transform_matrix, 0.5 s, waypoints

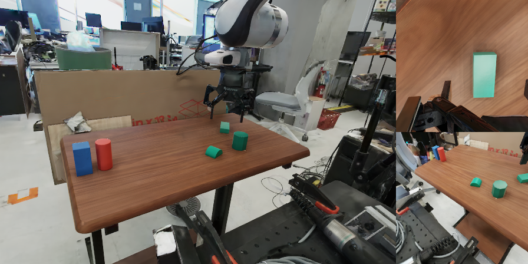R 635 -119 33, -2 1 -100, -63 -78 0, 88. Camera 115 314 275, 77 -49 -40, -51 -86 8
matrix: 0.780 -0.625 -0.018 0.635 -0.625 -0.781 0.009 -0.119 -0.019 0.004 -1.000 0.033; gripper: 0.088

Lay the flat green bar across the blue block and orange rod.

matrix: 0.777 -0.630 0.004 0.639 -0.630 -0.777 -0.004 -0.121 0.005 0.001 -1.000 0.015; gripper: 0.044
